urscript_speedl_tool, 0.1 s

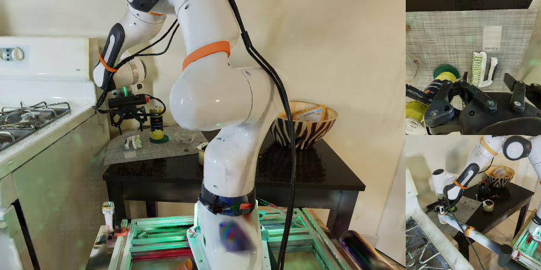R -296 433 1063, 8 100 5, -96 9 -25, 82. Camera 501, 0 38 92, 100 -1 0

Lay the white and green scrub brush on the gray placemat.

speedl(in_tool([-0.018, 0.007, -0.080, 0.01, 0.02, -0.02]), a=5)
rq_move(17)
